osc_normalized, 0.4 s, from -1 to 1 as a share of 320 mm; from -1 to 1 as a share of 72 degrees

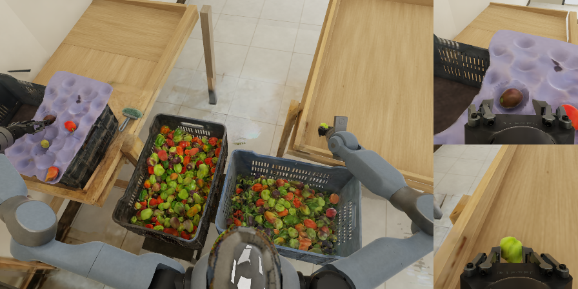R 685 -379 40, 69 -5 -72, -8 -100 0, 32. L 557 790 317, 76 2 -65, 2 -100 0, 65. Camera -5 1 1161, 47 9 -88, 4 -100 -8

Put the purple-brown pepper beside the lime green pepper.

[0.000, -0.003, -0.017, 0.000, 0.000, 0.000, 0.48, 0.036, -0.001, -0.056, 0.001, -0.005, 0.000, -0.15]
